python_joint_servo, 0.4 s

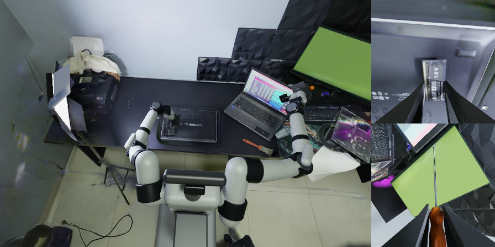R joints -42 67 -26 -80 -66 7 -41, 599 -596 366, 69 -63 -36, 71 48 52, 19. L joints -30 20 -21 -75 -61 -71 -84, 492 134 49, 1 -2 -100, -7 100 -2, 26. Camera -170 23 1191, 52 2 -85, 6 -100 1
right.servo_j([-0.738, 1.167, -0.457, -1.401, -1.156, 0.124, -0.710])
right.gripper.move(0.019)
left.servo_j([-0.523, 0.350, -0.369, -1.310, -1.071, -1.236, -1.462])
left.gripper.move(0.026)

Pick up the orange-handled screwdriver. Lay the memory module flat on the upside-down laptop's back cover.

right.gripper.move(0.000)
left.servo_j([-0.526, 0.350, -0.371, -1.307, -1.071, -1.242, -1.469])
left.gripper.move(0.000)
